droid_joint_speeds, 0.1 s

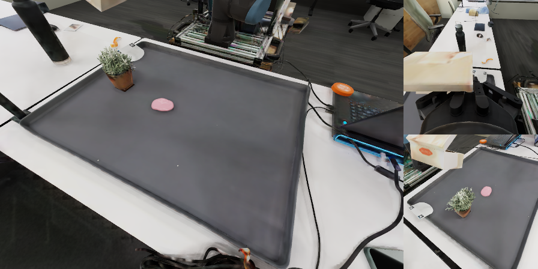R joints -198 -97 121 -135 -131 60, 438 -168 301, 6 -71 -71, -100 -8 0, 10. Camera 921 311 408, -55 -24 -80, -43 90 3

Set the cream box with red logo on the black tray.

[0.03, 0.04, 0.01, -0.03, 0.06, -0.01, 1.00]
